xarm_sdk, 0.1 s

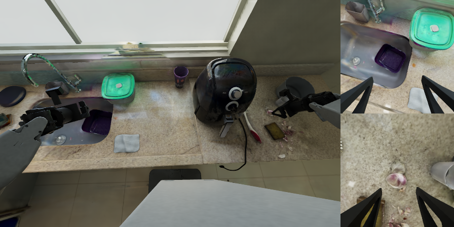R 482 -586 55, 25 12 -96, 47 -88 1, 64. L 412 466 213, 55 17 -82, 30 -96 0, 89. Base. Head 0 65. Camera 164 61 736, 41 -2 -91, -1 -100 1
right.set_servo_cartesian([481.6, -585.6, 54.6, 179.4, -15.9, 28.3])
right.set_gripper_position(606)
left.set_servo_cartesian([411.7, 466.3, 212.5, -179.7, -35.1, 17.1])
left.set_gripper_position(843)
base.move(0.0, 0.0, 0.0)
head.move(0.0, 65.2)

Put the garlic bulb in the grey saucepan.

right.set_servo_cartesian([480.5, -582.3, 49.7, 179.8, -15.7, 28.2])
right.set_gripper_position(620)
left.set_servo_cartesian([411.9, 466.2, 212.6, -179.6, -35.1, 17.0])
base.move(-0.1, 0.0, 0.0)
